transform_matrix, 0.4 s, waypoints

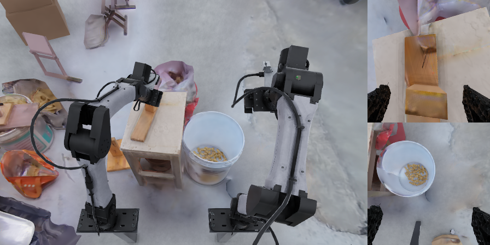R 272 -282 756, 49 -3 -87, -1 -100 2, 94. L 484 109 548, 55 -11 -83, -30 -95 -7, 77. Camera -165 -41 1296, 57 0 -82, 0 -100 -1
right matrix: 0.869 -0.012 0.494 0.272 0.002 -1.000 -0.028 -0.282 0.494 0.025 -0.869 0.756; gripper: 0.094
left matrix: 0.784 -0.295 0.545 0.484 -0.283 -0.953 -0.108 0.109 0.552 -0.069 -0.831 0.548; gripper: 0.077

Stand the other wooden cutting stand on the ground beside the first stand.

left matrix: 0.794 -0.287 0.536 0.485 -0.279 -0.955 -0.099 0.113 0.541 -0.071 -0.838 0.522; gripper: 0.075
